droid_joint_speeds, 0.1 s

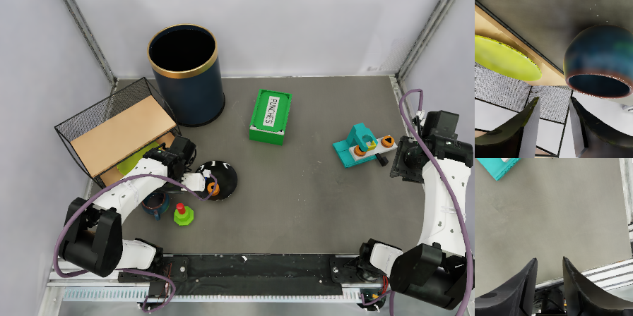R joints -20 65 65 -63 0 0, 222 -384 187, 41 -14 -90, -34 -94 -1, 30. L joints -22 78 48 -52 -23 68, 246 314 94, 27 31 -91, -96 1 -27, 35. Camera -157 31 965, 48 3 -87, 1 -100 -3

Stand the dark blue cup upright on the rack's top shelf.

[0.00, 0.00, 0.00, 0.00, 0.00, 0.00, 0.65, -0.01, 0.00, 0.00, 0.01, -0.01, 0.00, 0.59]
